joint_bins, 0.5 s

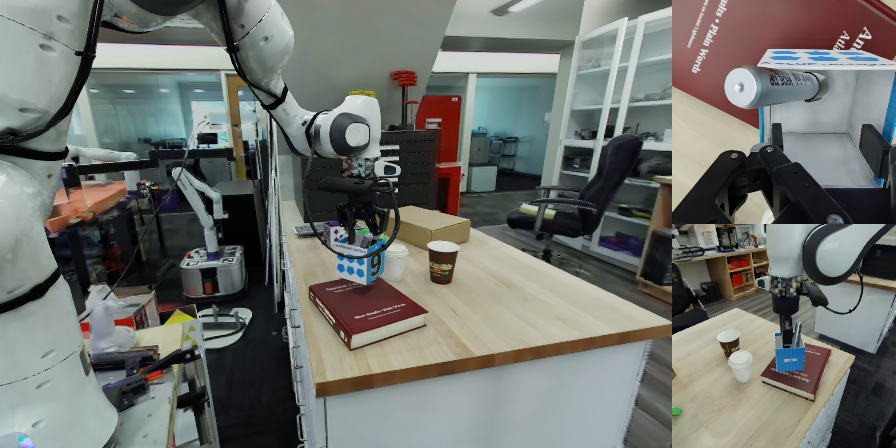R joints 12 22 10 -110 -4 133 -8, 582 230 158, 0 0 -100, -54 84 0, 60. Camera 238 -474 439, 35 89 -28, 93 -37 -2

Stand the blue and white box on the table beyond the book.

128 128 128 128 128 128 128 175
